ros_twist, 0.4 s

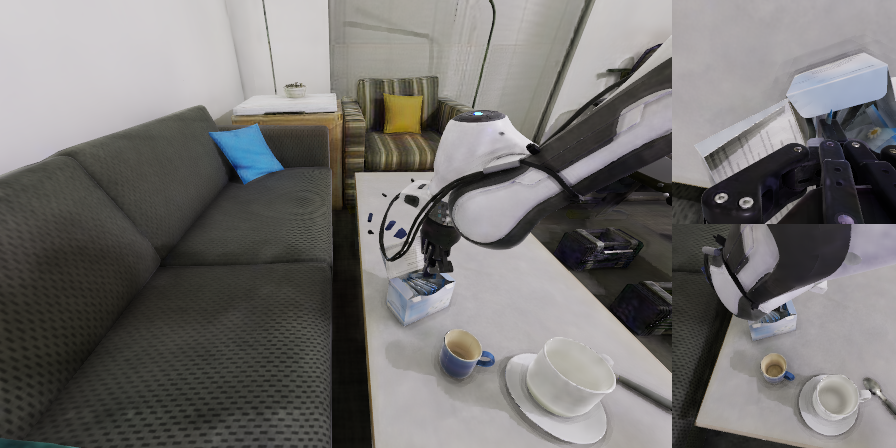R 693 190 85, 12 -2 -99, -98 12 -13, 1. Camera 282 464 511, 83 -13 -55, -17 -99 -2

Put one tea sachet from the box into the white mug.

twist: {linear: {x: -0.025, y: 0.004, z: 0.053}, angular: {x: 0.00, y: 0.00, z: 0.00}}
gripper: {position: 0.000}
